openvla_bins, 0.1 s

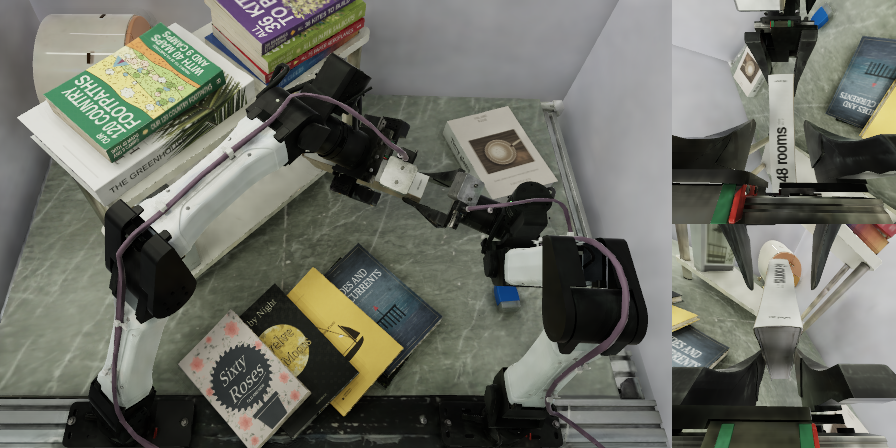R 138 -62 958, -91 -39 15, 40 -92 -1, 40. L 76 -91 882, 73 29 62, -39 92 3, 74. Camera 957, 4 -51 -86

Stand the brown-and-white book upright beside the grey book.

128 128 128 128 128 128 84 129 128 130 128 128 128 218
